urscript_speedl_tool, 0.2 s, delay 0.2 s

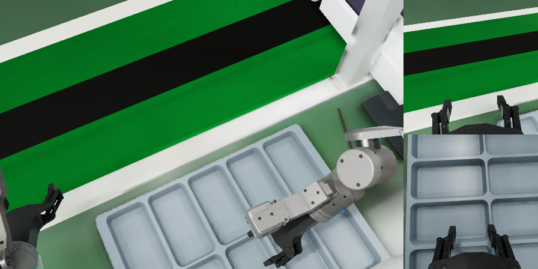R 109 788 187, -52 82 -25, -44 0 90, 51. L -284 678 242, -22 55 81, 96 -4 29, 72. Camera 873, 0 88 47, 100 0 0

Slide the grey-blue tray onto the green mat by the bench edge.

speedl(in_tool([-0.004, -0.027, -0.019, -0.01, -0.01, 0.01]), a=5) # right
rq_move(51) # right
speedl(in_tool([0.000, 0.000, 0.000, 0.00, 0.00, 0.00]), a=5) # left
rq_move(0) # left
